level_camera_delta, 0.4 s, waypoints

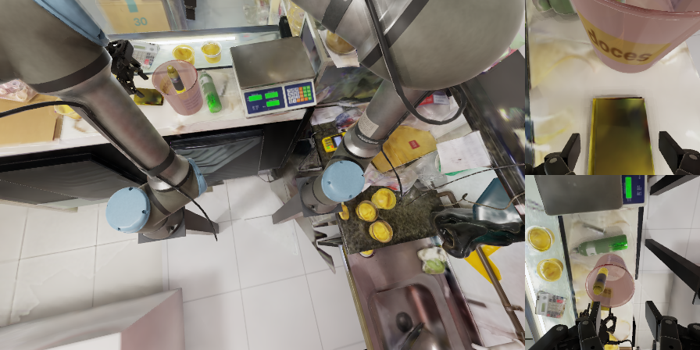R -163 358 570, -20 98 -4, 19 -1 -98, 55. L -440 692 593, 37 93 0, 1 -1 -100, 88. Camera 751, 7 95 31, 100 -8 0

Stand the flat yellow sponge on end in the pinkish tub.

R501499500500500500499 L499538500501500502500
